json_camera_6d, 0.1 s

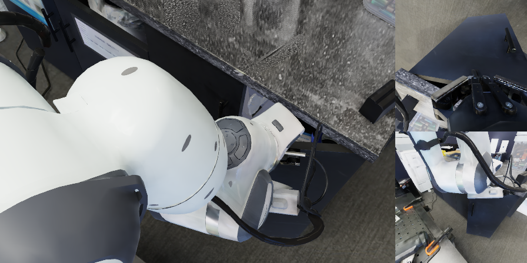R 160 52 861, 36 12 93, -93 -4 36, 0. Camera 733, 0 -47 -88
{"arm": {"position": [0.160, 0.052, 0.861], "rotation": [-0.077, 0.992, -0.101, -0.931, -0.035, 0.363], "gripper": 0.000}}

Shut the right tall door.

{"arm": {"position": [0.164, 0.019, 0.896], "rotation": [-0.111, 0.994, 0.009, -0.916, -0.106, 0.387], "gripper": 0.000}}
